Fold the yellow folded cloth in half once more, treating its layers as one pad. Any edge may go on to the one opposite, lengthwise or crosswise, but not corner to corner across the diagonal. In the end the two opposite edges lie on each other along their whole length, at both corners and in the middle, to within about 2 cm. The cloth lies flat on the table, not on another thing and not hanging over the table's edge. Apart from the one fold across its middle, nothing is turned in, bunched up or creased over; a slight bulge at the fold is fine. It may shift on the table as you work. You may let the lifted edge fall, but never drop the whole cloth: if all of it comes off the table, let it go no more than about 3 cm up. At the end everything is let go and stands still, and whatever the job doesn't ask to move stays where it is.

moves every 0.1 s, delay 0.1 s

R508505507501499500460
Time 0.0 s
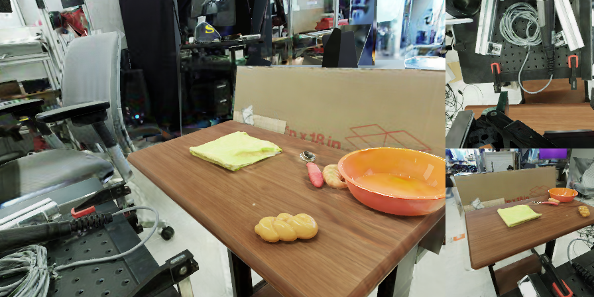C522 R432486350502596472451526583087e357402277

R515509515502497499460
R529518528503496499460
R540525537503495499464
R552533546502494499473
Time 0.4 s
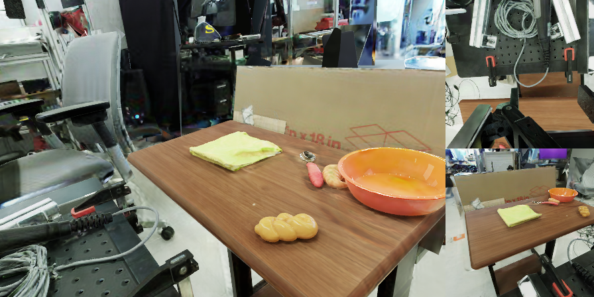C522 R437490356504597476450523583057e362399281

R560538553502494500483
R564543559502494500492
R565546561502494501500
R564549562502494501500
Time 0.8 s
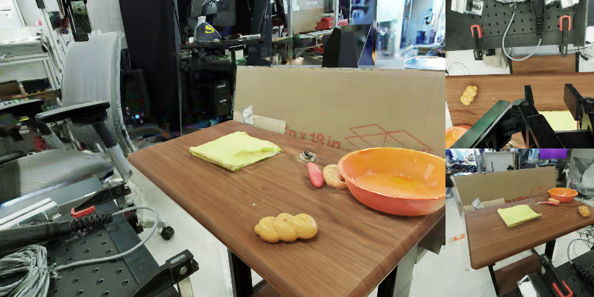C522 R453500370508598480446521581040e378394295

R563551562502495501500
R561555562502495500500
R560557561503496500500
R557560560503496500500
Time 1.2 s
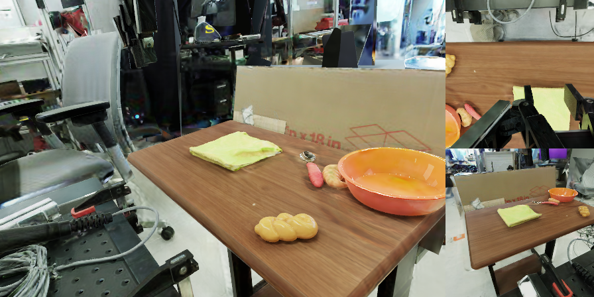C522 R470515386510598483441520578040e402395310

R556562558504496500500
R552558552503498500500
R548554546
R539542537
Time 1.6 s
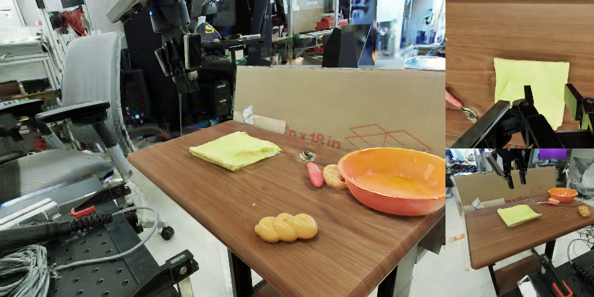C522 R484532400510599486438517576040e422404322

R531532531
R521518522
R513507514
R509500507
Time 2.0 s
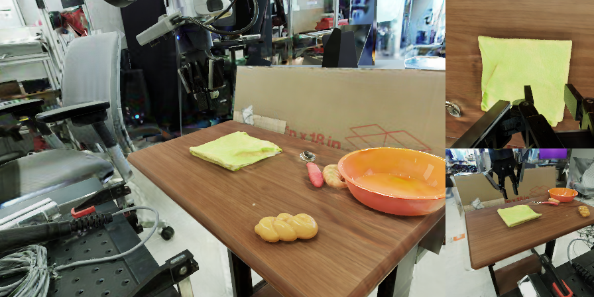C522 R490541407508599487438515577040e432411328

R506497503499500497500
R505497501499500497500
R505498500499500497500
R503498499
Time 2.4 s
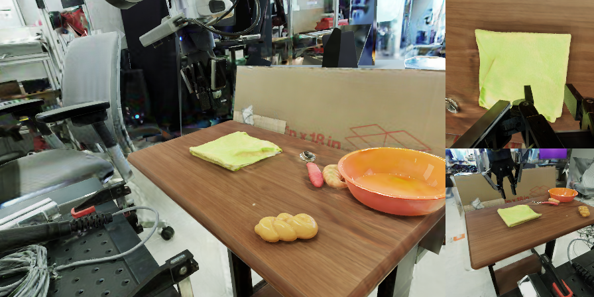C522 R491540408510599487438516576040e432412329

R502499499
hold
hold
hold
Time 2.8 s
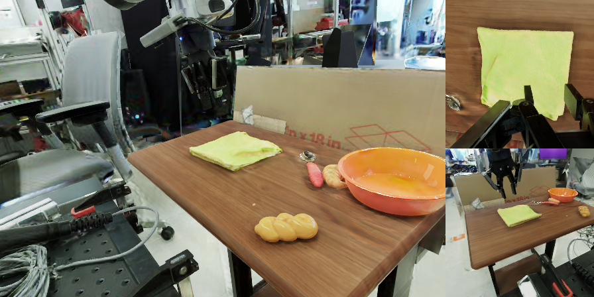C522 R492540407511598486438517576040e432412330

hold
R498507506500502500500
R497515513500504500500
R495531522500505500500
R495544530500505501500
R496554528500503501500
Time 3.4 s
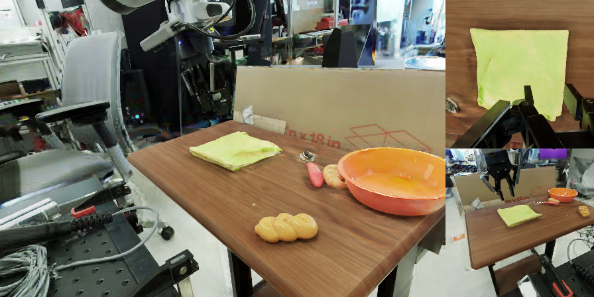C522 R490545411511598485441518579040e434416333

R499558524
R503551516
R505541510
R505525507
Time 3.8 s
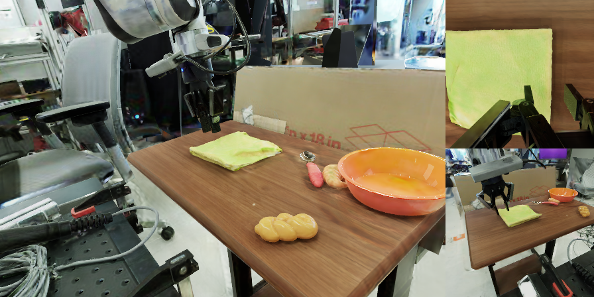C522 R489560415510598484442519579040e438423340

R504512506
R503504505
R502501505
R501501504
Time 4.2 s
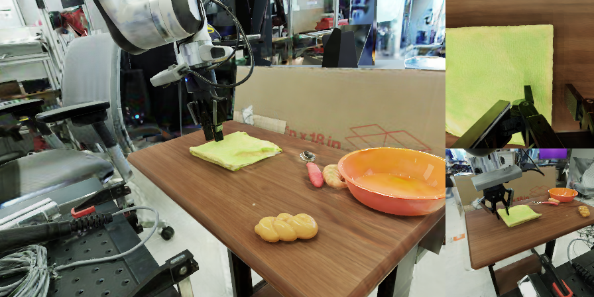C522 R490562416510598485442518580040e439426341

R500502503
R499503502
R499503501
R500502500
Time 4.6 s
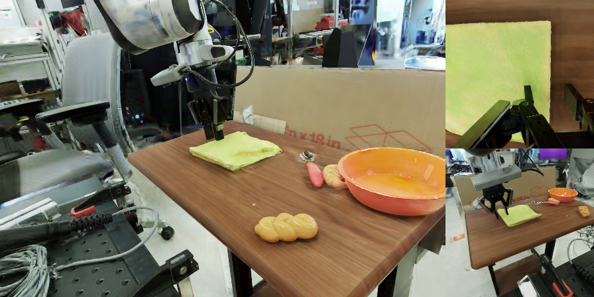C522 R490562417510598486442518580040e439427341

hold
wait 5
R502503501
R504506503
R503508503
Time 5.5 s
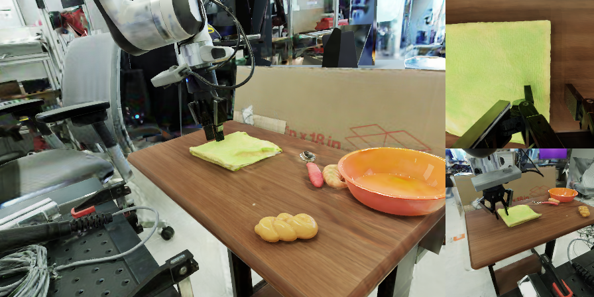C522 R490563417510598486442518580040e440427342

R502510502
R501509502
R501508501
R501508501500500500460
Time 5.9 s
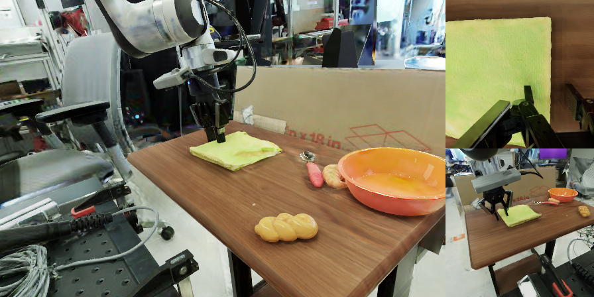C522 R491564417510598486443517580040e440428342

R500507501500500500460
R500507501500500500462
R498507502500500500472
R497507502500500500481
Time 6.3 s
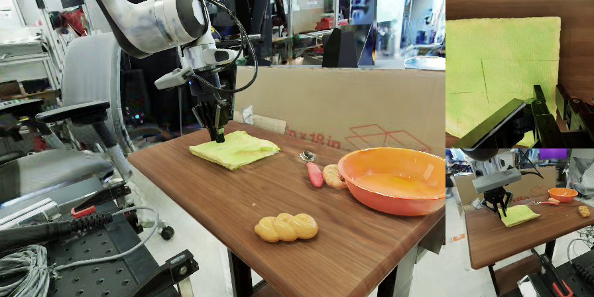C522 R492564418510598486443517580010e440429342

R497508499499500501490
R498507499500500501491
R498507499500500501491
R498507499
R498507499
R498507499
R498507499
R499492497
R500477496
R499459496
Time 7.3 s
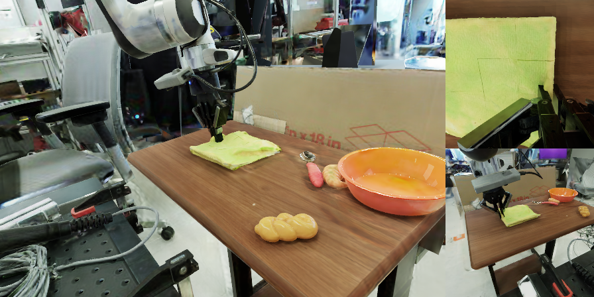C522 R492564418511598486443517580009e440428342

R498442496
R493427500
R486418503
R478418509498499502491
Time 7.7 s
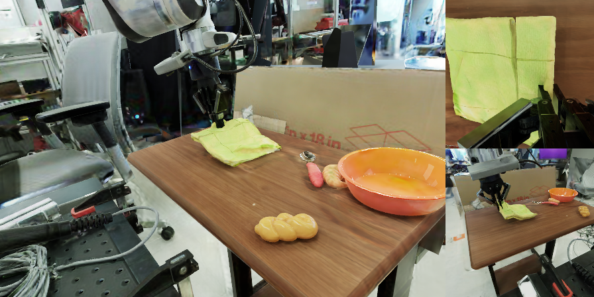C522 R493551420512598487444517581009e437423340

R473422514498498503491
R472435516498498503491
R472446517498498503491
R482468506498498503491
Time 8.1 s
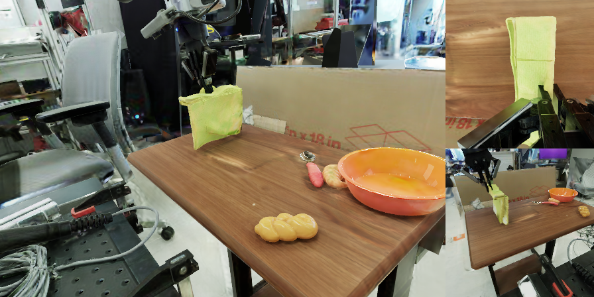C522 R487532427512598487444518581009e432417337

R491485494498499503491
R504500478498499503491
R513508467498500503491
R518514459498499503491
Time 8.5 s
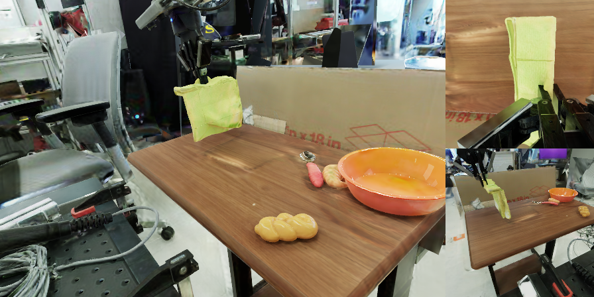C522 R488531425512598486444519581009e431416337

R520517457500499503491
R520517458501498502491
R519516460501498502491
R517516462501497502491
